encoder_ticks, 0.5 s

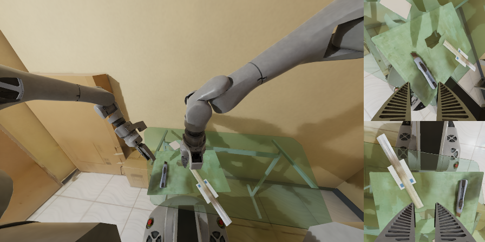R joints 57 -26 -126 -134 7 -6 57, 216 -19 156, 18 0 -98, -3 100 0, 45. L joints -46 56 137 -90 -93 57 -43, 286 204 120, -16 -51 -84, -51 -69 52, 59. Base. Camera -119 24 602, 86 0 -51, 0 -100 0
2700,1756,616,526,2130,1975,2692,45,1521,2689,3607,1024,993,2696,1556,59,0,0,2048

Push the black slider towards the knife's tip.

done
